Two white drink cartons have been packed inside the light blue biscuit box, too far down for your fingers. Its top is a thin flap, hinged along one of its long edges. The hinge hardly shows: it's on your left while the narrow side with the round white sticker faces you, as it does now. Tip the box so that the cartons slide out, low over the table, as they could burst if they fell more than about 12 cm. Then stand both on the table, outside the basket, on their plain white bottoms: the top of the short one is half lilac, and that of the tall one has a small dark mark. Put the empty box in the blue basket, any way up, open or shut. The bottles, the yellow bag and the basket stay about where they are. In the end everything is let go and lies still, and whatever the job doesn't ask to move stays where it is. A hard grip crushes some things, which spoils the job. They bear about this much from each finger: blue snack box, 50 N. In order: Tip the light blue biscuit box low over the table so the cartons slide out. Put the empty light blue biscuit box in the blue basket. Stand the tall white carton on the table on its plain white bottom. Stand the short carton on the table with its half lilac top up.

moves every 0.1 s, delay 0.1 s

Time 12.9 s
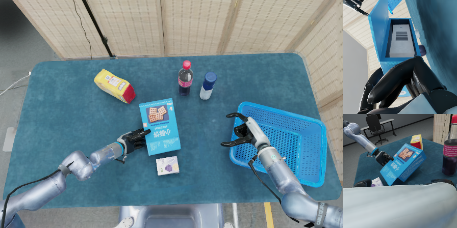C570 R542671299405523521528529592105e600587227 L473701306580484558485588545052e399628227

R473502515488503515500 L505493499517510502490
R473502515488503515500 L504494499512506500490
R474503514488503515500 L503494500507503499490
R473502514488503515500 L503494505504502498490
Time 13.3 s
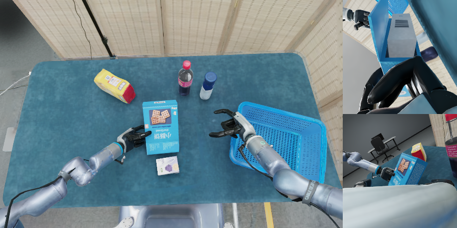C570 R532672305403507524524551583105e595588234 L473700305586478546488579560052e400630226

R473503514488503514500 L502495511
R474502514489502514500 L501496523498499499490
R475503513489502513500 L500496533495497499490
R483502508492502509500 L501494527
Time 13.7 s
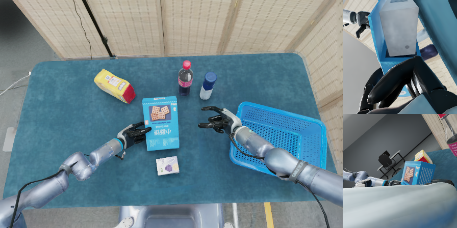C570 R522673311405492529516568571105e590590240 L472700313584478549488581557052e403623233

R480502508492502510500 L502480515500503500490
R478503512489503513500 L502471508498505499490
R476503511489502513500 L502462505499507500490
R479502509491501511500 L504462497500509500490
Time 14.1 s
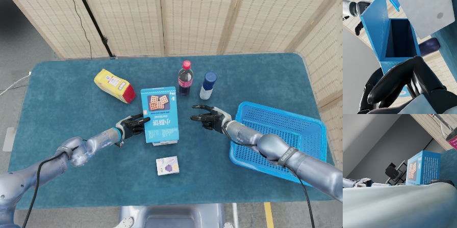C570 R514673316408482535507579561105e584593244 L472690318586478546491583556052e410608245

R483503507492501509500 L504467494500508499490
R488502504495501505500 L502479496500505500490
R494486500 L503470491499506499490
R499470500 L504457485498509499490
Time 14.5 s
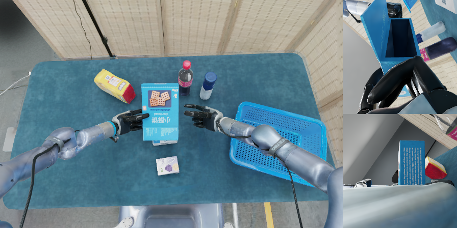C570 R509673317410477538501584554105e580594247 L473679315589478539497584554052e412594248

R501477502 L503468492500507499490
R500493501 L502489498501503500490
R499501498 L500501498
hold
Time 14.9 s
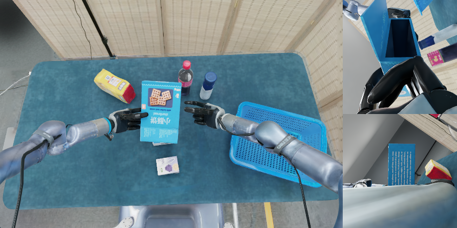C570 R509667318410477538502584555105e580589247 L474670313591477534501584554052e413586248

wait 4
R492500500499500501483
R486501500499501501483
R485501500499501501495
R489501501
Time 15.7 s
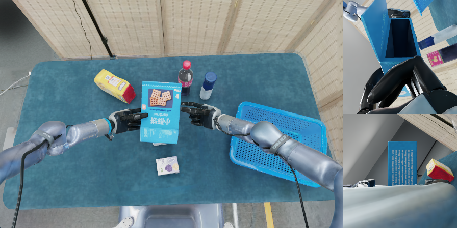C570 R505667317411477539501585553090e578589248 L474670313591477534501584554052e413586248

R492501501500501500500
R493501501
R493501501499501501500
R493500501
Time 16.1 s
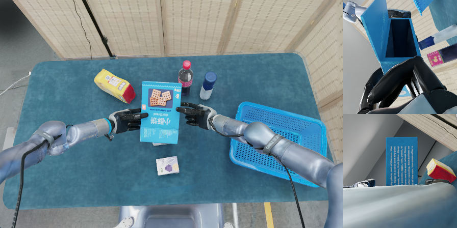C570 R502667317411476540501585552090e576588249 L474670313591477534501584554052e413586248

R493500501
R496500502
R499500501500501500460
R501500501500501500460
